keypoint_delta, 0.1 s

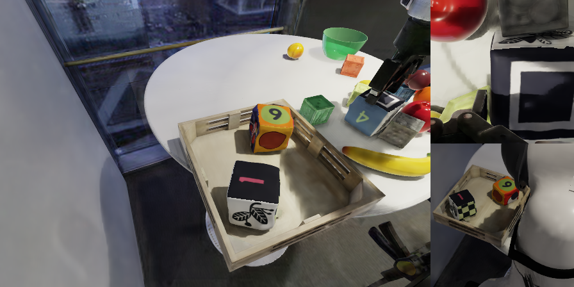R 394 280 418, 0 100 0, -84 0 -54, 88. Camera 358, 1 73 69, 100 -1 0

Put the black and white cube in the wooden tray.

R502510495501500500500500502
